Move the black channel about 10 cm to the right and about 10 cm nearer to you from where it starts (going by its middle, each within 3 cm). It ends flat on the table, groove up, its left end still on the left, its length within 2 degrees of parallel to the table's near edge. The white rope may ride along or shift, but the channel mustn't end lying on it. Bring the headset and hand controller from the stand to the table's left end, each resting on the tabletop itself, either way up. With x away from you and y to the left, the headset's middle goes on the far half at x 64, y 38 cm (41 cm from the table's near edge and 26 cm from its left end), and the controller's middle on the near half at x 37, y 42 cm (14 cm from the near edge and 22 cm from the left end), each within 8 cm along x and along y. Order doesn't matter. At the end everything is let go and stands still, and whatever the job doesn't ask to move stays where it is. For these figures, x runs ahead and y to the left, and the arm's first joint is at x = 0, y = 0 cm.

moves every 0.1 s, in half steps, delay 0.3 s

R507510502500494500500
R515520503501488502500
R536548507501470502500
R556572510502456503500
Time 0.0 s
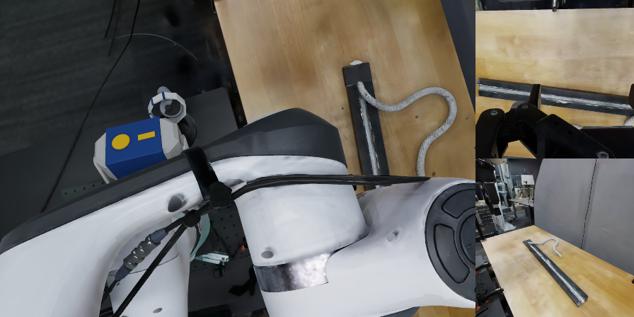C588 R537635228503599487476513596088e420555207

R577602514502438506500
R591622516502428509500
R600634518503420510500
R606640519501418512500
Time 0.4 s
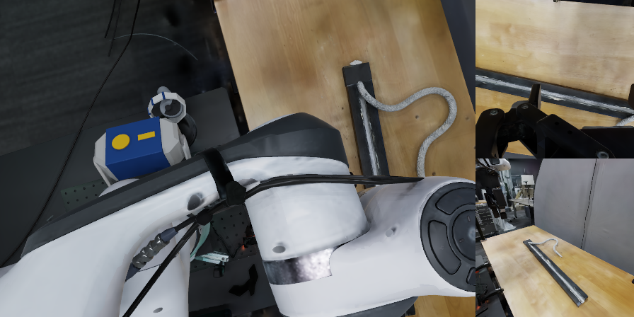C588 R543643230505599489460512591088e427552207

R609640517501416512500
R612638517500416510500
R618636518502416509500
R622636520502416509500
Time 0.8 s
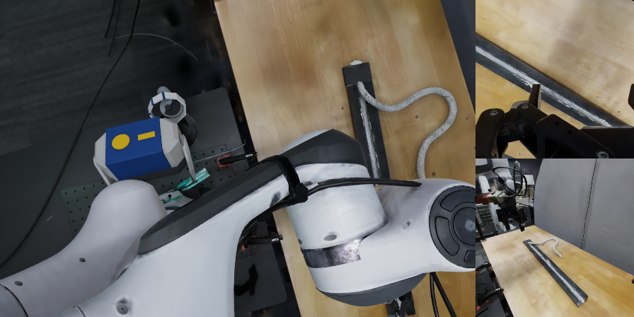C588 R556662233505600494427508568088e449546209

R620638521502418509500
R621640522502418509500
R610638521502426506500
R599636520502434506500
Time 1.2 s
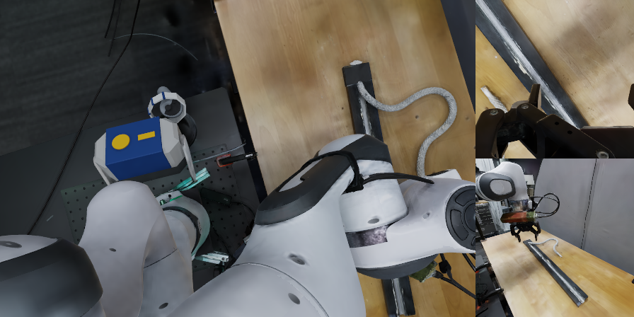C588 R569681235503600497405504532088e476546216

R579626517504448505500
R565614515505458504500
R551586511504472502500
R540562509504480499500
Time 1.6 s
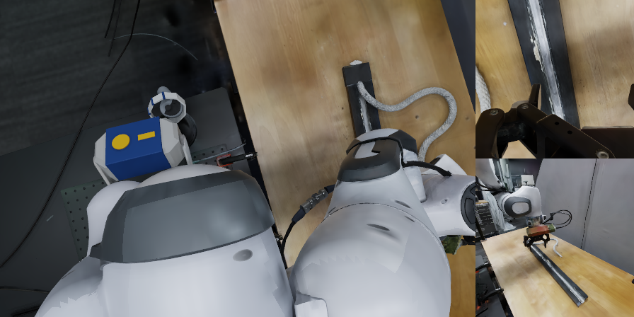C588 R581701238500600498400500497088e498554225

R532532508504488499500
R522512508504494499500
R518500507
R515496506
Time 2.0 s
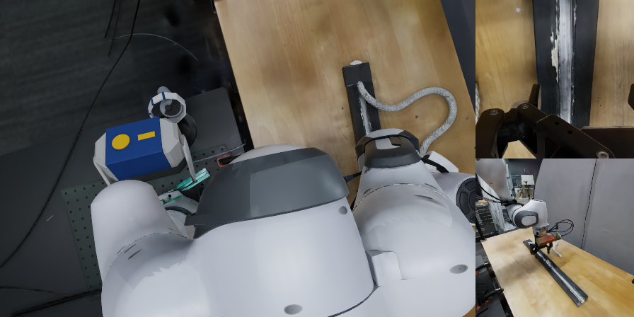C588 R586713238499600498401498485088e510561228

R512496506
R509496505
R508498504
R505500504
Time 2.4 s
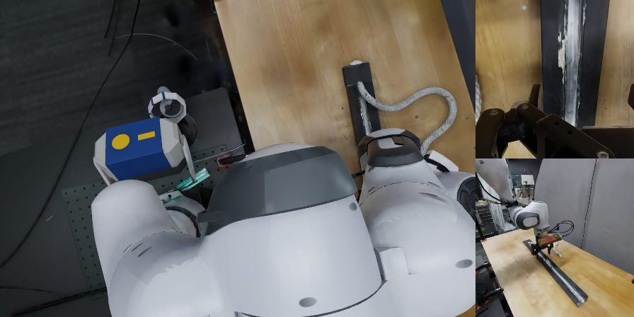C588 R587713238499600498401499484088e511562228

hold
hold
hold
hold
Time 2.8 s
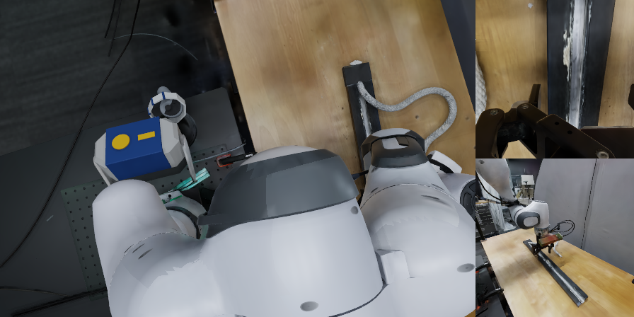C588 R588713239499600500401499484088e511562228

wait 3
R499506498
R500514500
R503532500
R506546501
R508552501
R510550500
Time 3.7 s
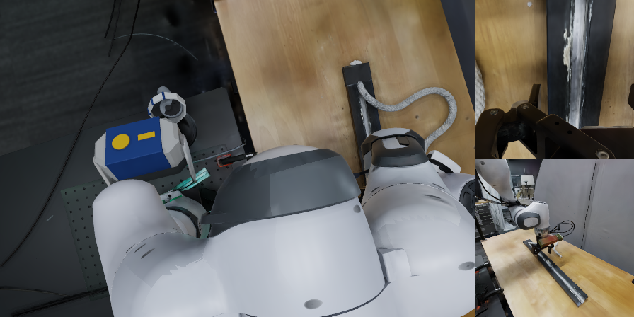C588 R587714239498600500401498484088e513564228

R510538500
R510526500
R510514500
R508506501
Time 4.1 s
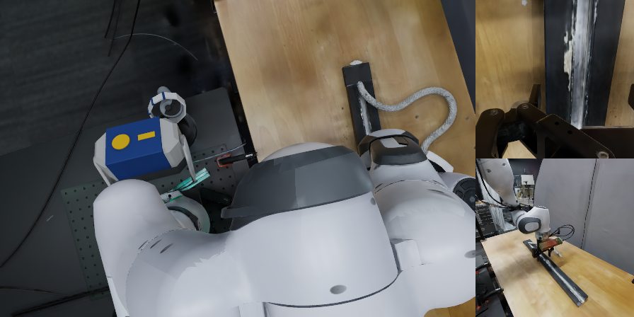C588 R587721239497600500401497484088e516567229

R508502501
R506500501
R506500501
hold
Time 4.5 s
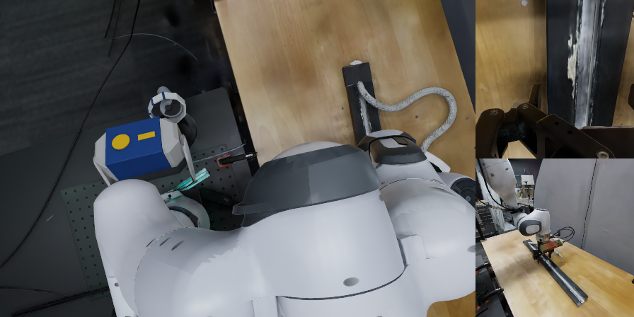C588 R588723239497600500401497484088e518569229

hold
hold
hold
hold
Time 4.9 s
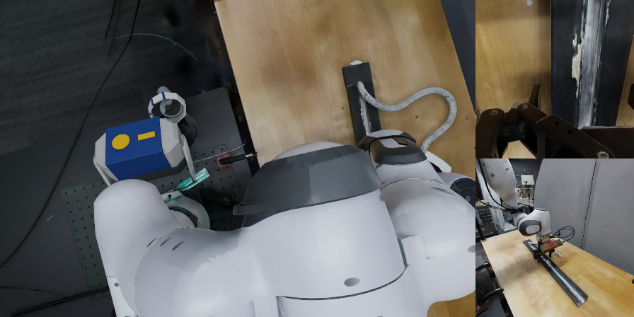C588 R589723239499600500401499484088e518569229

hold
hold
R497498500500502500460
R497498500500502500460
R497498500500502500460
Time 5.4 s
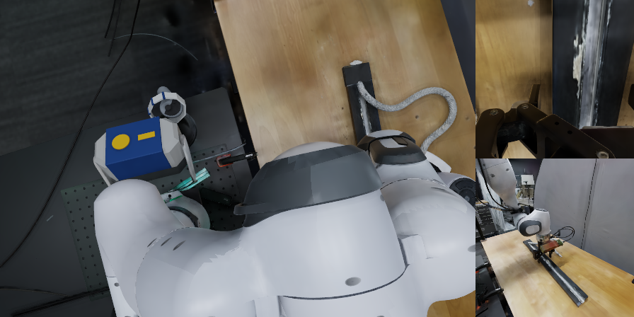C588 R589723239499600500401499484088e518569229

R499498498500500500460
R499498498500500500460
R499498498500500500460
R499498498500500500460
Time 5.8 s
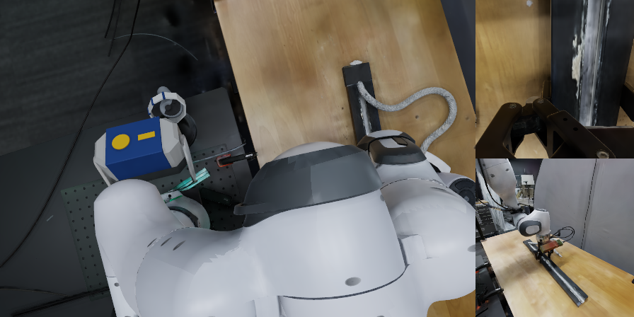C588 R589723239499600500401499484068e518569229

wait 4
R499492498
R499486498
R494474492
R490462487
R479460466500498500490
R468458449499494498490
R458460429499492498490
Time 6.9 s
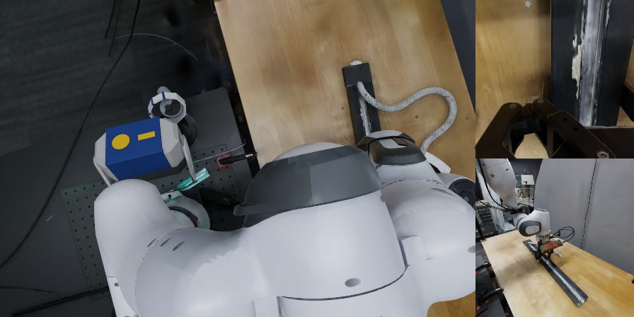C588 R588723238499600500401499485068e518568228

R449464418500490497490
R444466412500490497490
R444468412500490497490
R445468416500488497490
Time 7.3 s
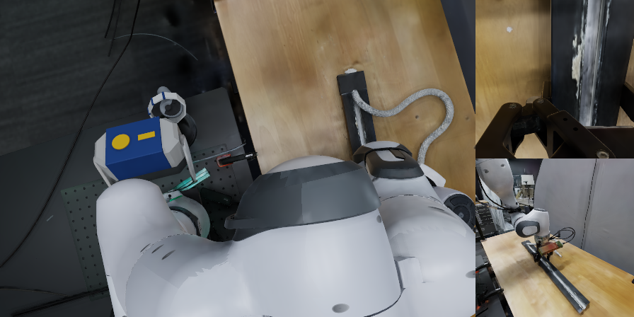C588 R583721230498600500401498483068e515565224

R446468420500488497490
R457474435500490497490
R466480450500490497490
R484488472500492497490
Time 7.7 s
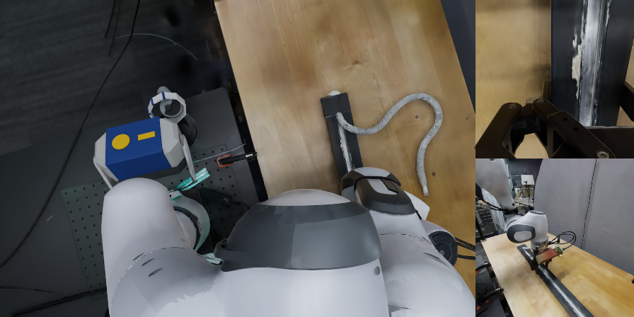C588 R574720215498600500402498480068e512562218

R495498491499494496490
R507504502499494496490
R511510507
R514510505
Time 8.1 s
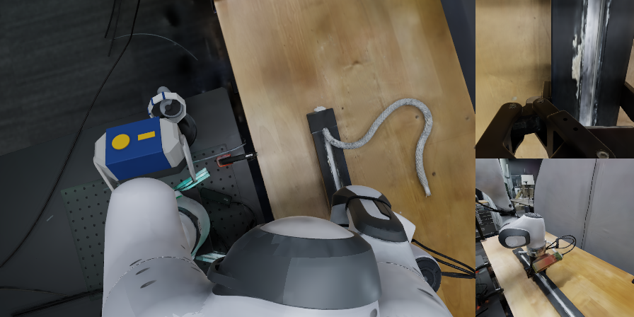C588 R568720208498600500403498478068e510560214

R513512500
R514506499
R516502498
R517498499
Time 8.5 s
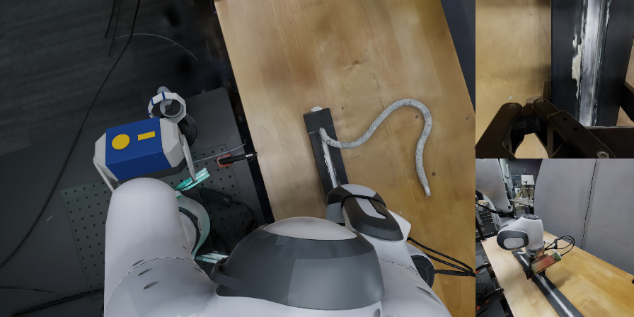C588 R567722209499600500403499477068e511561214

R517496499
R517496499
R517496499
R517496499
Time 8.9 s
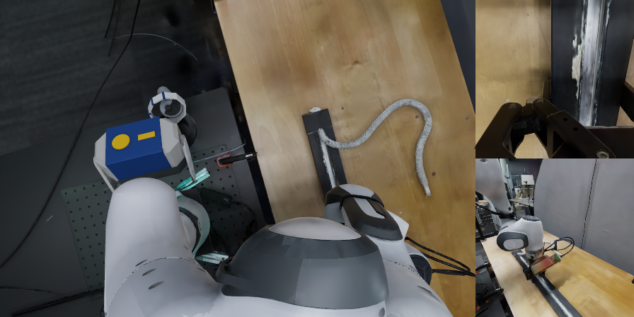C588 R567723209499600500403499477068e512561213

R514498499
R510500500
hold
hold
hold
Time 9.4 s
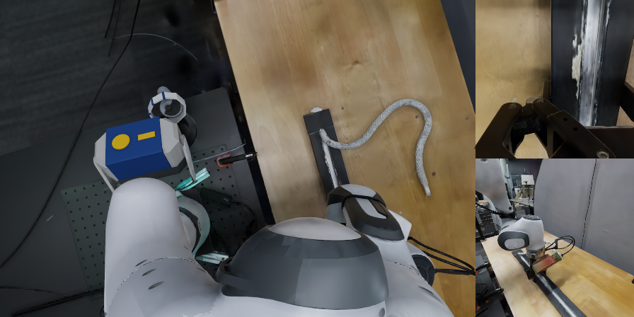C588 R569722209500600500403500475068e512561213

hold
hold
hold
hold
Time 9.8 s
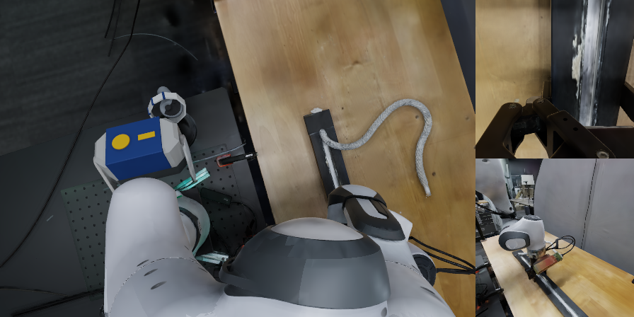C588 R570723209500600500403500475068e512562213

R497498500500502503520
R497498500500502503520
R498498501500502503520
R497498500498502501512
R493500501
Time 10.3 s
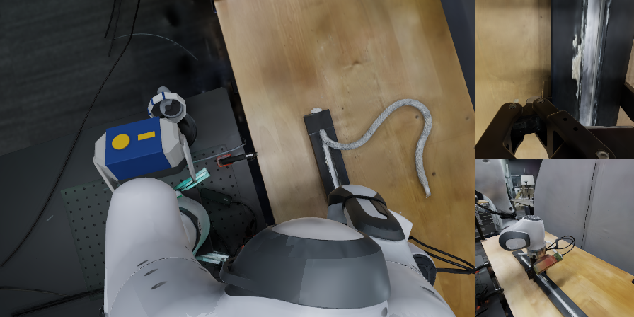C588 R570723209500600500403500475076e512562213

R492500499
R492500499
R492500499
R494500499
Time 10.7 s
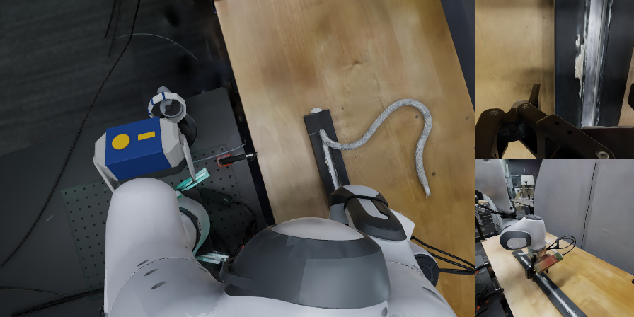C588 R570722209500600500403500476088e512562213

R494500499
hold
hold
R500486500
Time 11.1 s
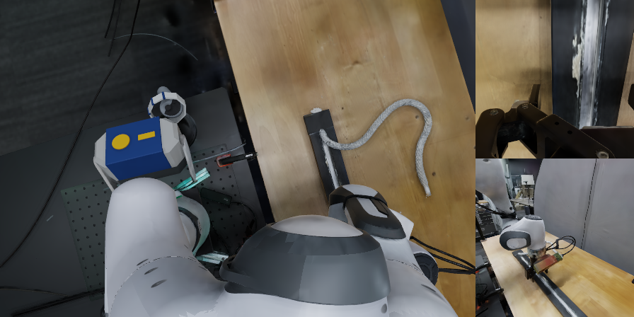C588 R570723209499600499403499476088e512562214

R503476500
R501448502
R497422502
R476412524499498498482
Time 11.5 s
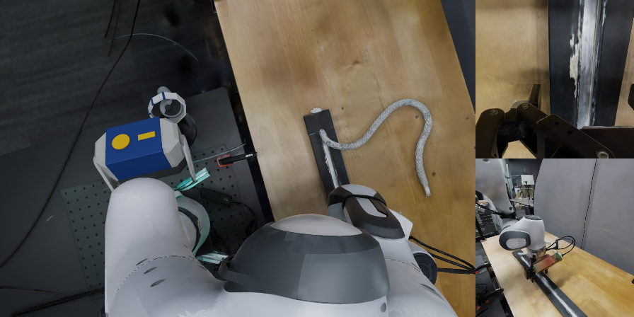C588 R570722209499600499403499476088e510561214

R454412548496496498482
R418428584492494499485
R393446611489492499500
R377456626488490497500
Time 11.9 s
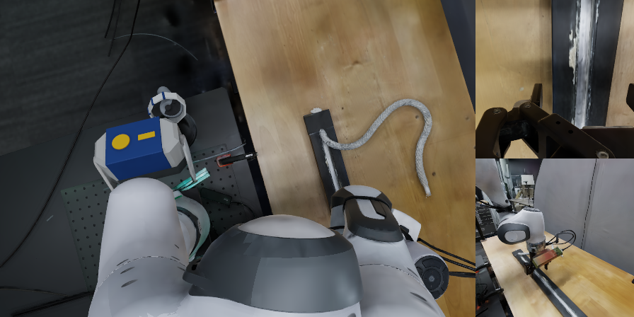C588 R569712210500600498403499475075e502555215

R374462628488490497500
R376460624488492497500
R381458620488492497500
R384458621486492495500
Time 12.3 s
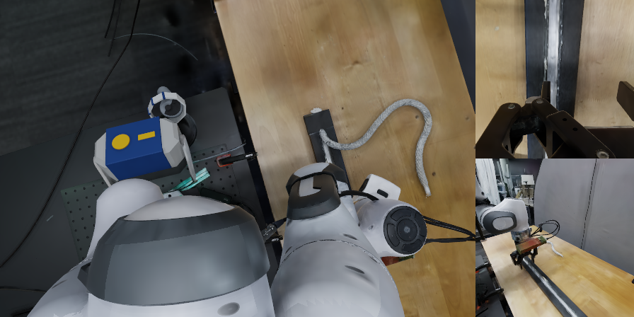C588 R553706229500600491405498470070e488549219

R388458623485490494500
R388458623485490494500
R390460623485490494500
R389460624486492495500
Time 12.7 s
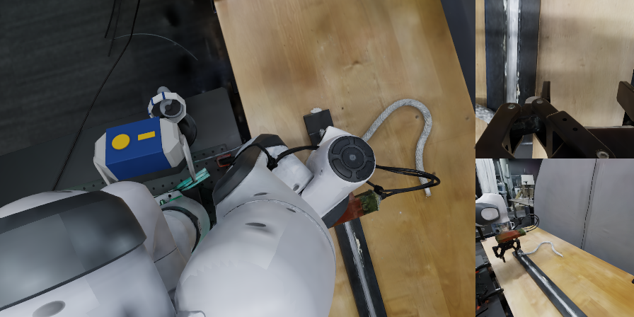C588 R534701248502599484406496465070e475545221

R388462627488492497500
R388464633488492497500
R389464637487492500500
R385468642487492500500
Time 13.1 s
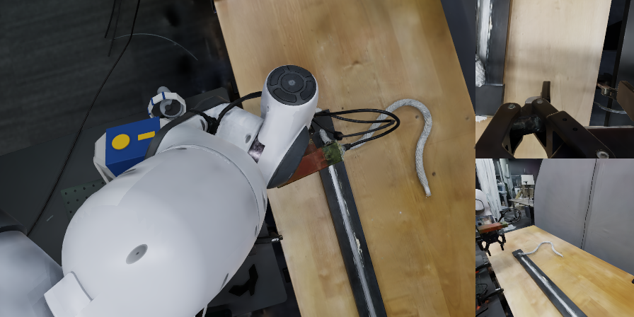C588 R517696265506597476408496460070e465544222

R383470646487494503500
R378476650485494504500
R372482652483494508500
R368488650483494511500
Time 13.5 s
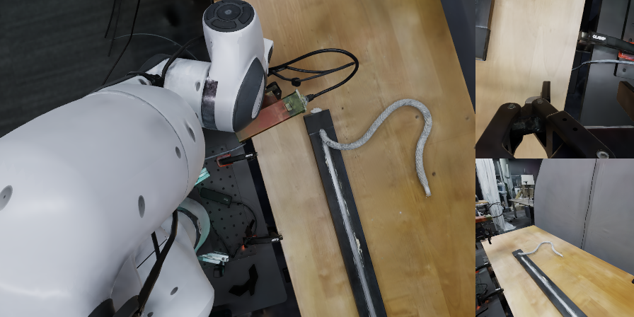C588 R501690283513594470411498455070e461545225

R366494650483494511500
R368504630483496511500
R370514613483496511500
R380530580483496511500
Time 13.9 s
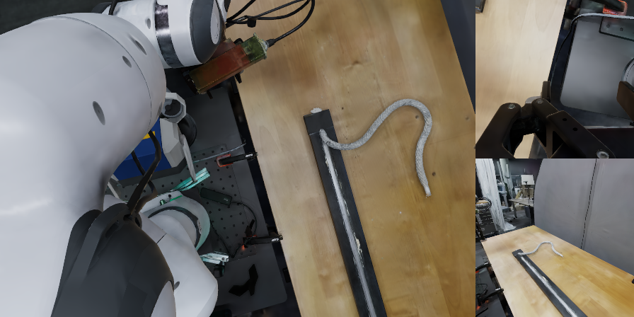C588 R485684301518592464413497451070e464546234

R385542554485494509500
R389558517486494508500
R393568492488496507500
R400568476489496506500
